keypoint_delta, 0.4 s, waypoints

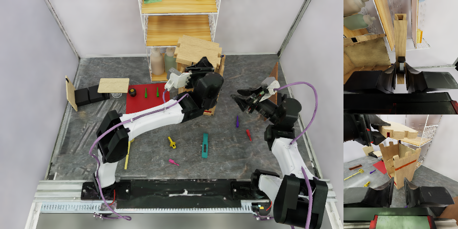R 233 714 500, -70 -6 71, 71 -1 70, 30. L 96 622 577, -20 5 98, 16 -98 8, 20. Camera 955, -2 87 50, 100 3 0

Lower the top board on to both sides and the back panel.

R500500500497500497503500503 L520504497488509496501470502
